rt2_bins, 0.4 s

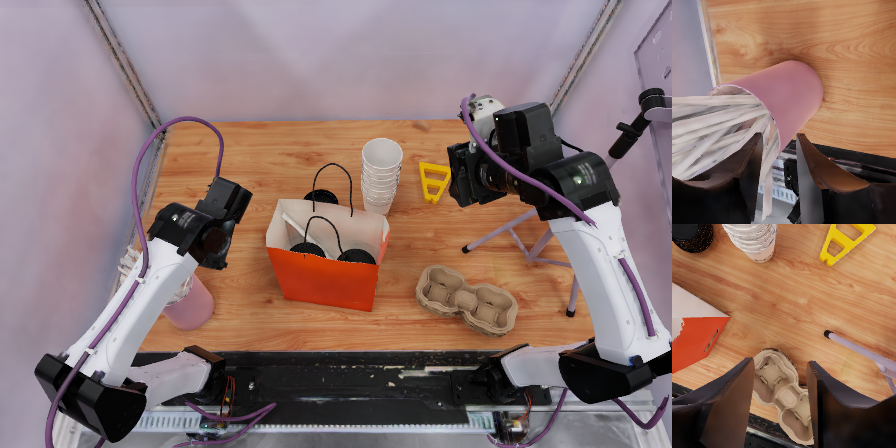R 280 -193 341, 67 27 -70, 38 -93 1, 37. L 207 298 215, 47 35 -81, -6 -90 -42, 24. Camera -166 22 945, 52 2 -85, 0 -100 -2

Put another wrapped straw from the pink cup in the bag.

0 128 128 128 128 128 128 147 126 131 121 128 129 129 182
